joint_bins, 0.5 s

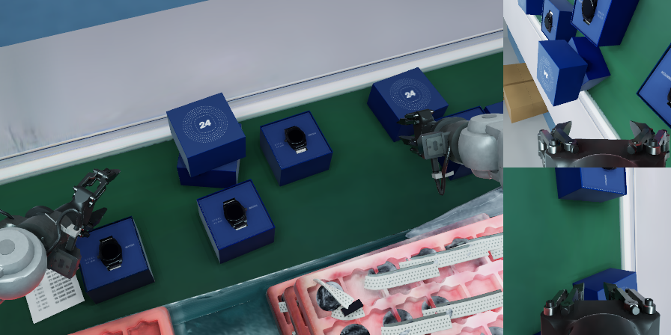R joints 52 29 -135 71 32 7 -6, 623 -560 101, 65 -1 -76, 76 -3 65, 32. L joints -11 -46 63 -93 24 8 25, 633 50 164, 61 -50 -62, -36 52 -77, 88. Camera 99 -49 1036, 49 -16 -86, -32 -95 0

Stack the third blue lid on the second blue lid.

114 127 136 103 130 143 114 75 128 128 128 128 128 128 128 255
